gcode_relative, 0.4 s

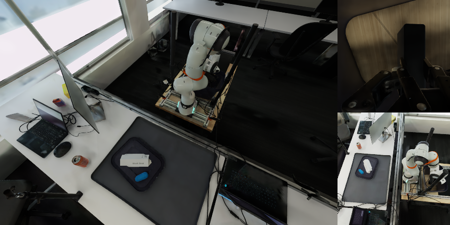R -345 60 90, 7 -3 -100, -13 -99 2, 27. Camera 689 177 1027, -49 -26 -83, -46 89 0

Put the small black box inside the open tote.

G91 G1 X0.0 Y-0.1 Z-6.9 A0.0 B-0.2 C0.3 S0.0
